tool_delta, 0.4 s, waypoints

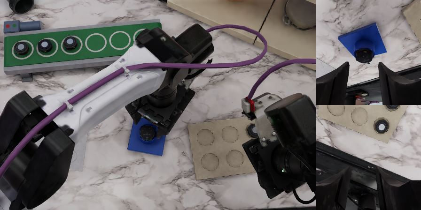R 218 736 144, -16 95 28, 87 0 50, 43. L -5 790 255, 0 100 0, 84 0 -55, 46. Camera 853, 1 94 35, 100 -1 0

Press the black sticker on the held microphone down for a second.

R500500500500500500501 L500500499500499500501
